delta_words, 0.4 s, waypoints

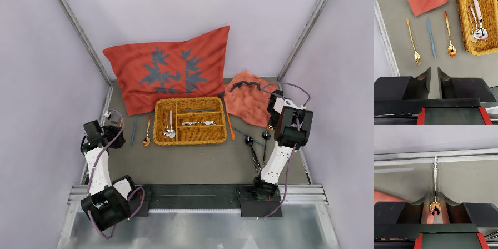R 484 941 520, 61 79 -5, -6 -2 -100, 28. L -358 836 403, 15 73 67, 98 -2 -20, 19. Camera 963, -3 86 50, 100 4 0

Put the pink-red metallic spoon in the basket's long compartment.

R left 2 down 2 tipleft 1 close 1 L right 4 up 10 near 2 tipaway 1 cw 4 tipleft 1 close 1
